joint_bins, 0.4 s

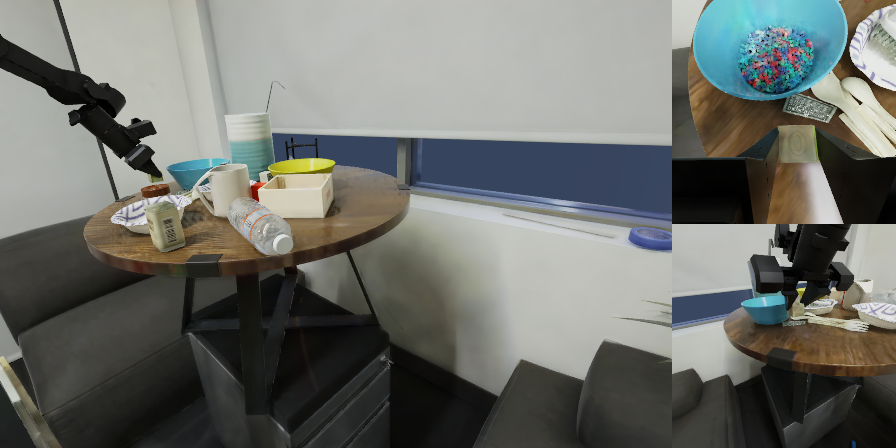R joints 37 134 113 -42 23 45, 483 279 67, 57 -6 -82, -21 -97 -7, 27. Camera 76 -619 230, 74 56 -36, 59 -81 -5

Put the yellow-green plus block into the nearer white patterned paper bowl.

108 54 28 153 128 115 0
